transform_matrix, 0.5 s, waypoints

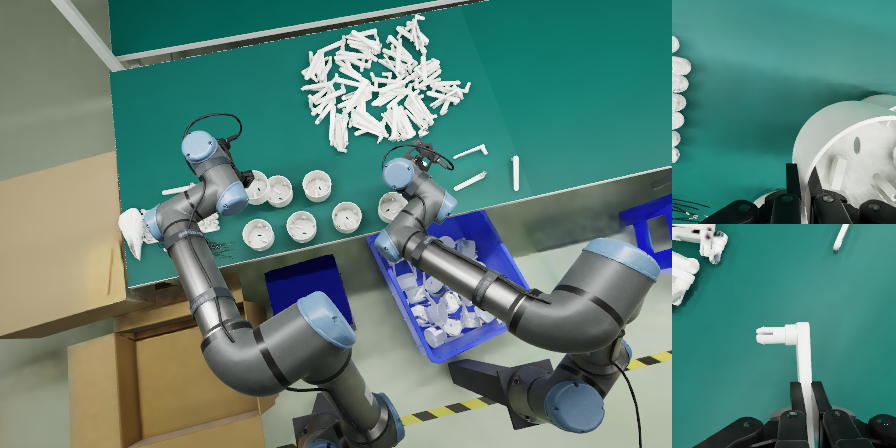R 700 -131 94, 29 -41 -87, -81 -58 1, 7. L 741 408 131, 1 -7 -100, 20 -98 7, 5. Camera 287 215 1231, 26 -6 -96, -21 -98 0
right matrix: 0.508 -0.812 0.287 0.700 -0.701 -0.584 -0.409 -0.131 0.500 0.007 -0.866 0.094; gripper: 0.007
left matrix: 0.979 0.205 0.006 0.741 0.205 -0.976 -0.068 0.408 -0.008 0.068 -0.998 0.131; gripper: 0.005

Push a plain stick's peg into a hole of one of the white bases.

right matrix: 0.866 -0.032 0.499 0.749 -0.028 -0.999 -0.017 -0.121 0.499 0.001 -0.866 0.077; gripper: 0.000
left matrix: 0.895 0.445 0.030 0.734 0.446 -0.893 -0.062 0.235 -0.001 0.069 -0.998 0.131; gripper: 0.000
